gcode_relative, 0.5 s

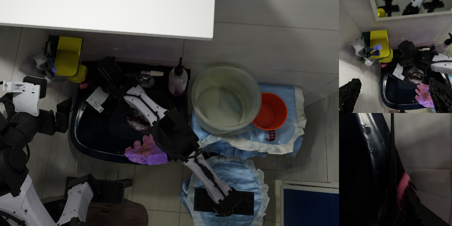R 376 290 129, 5 78 -63, 41 56 72, 23. L 238 271 492, 75 -11 -65, -14 -99 0, 94. Camera 87 -32 1139, 21 2 -98, 8 -100 0

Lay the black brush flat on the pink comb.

T1 G91 G1 X-33.6 Y-23.6 Z36.6 A-0.3 B1.9 C-3.3 S23.8
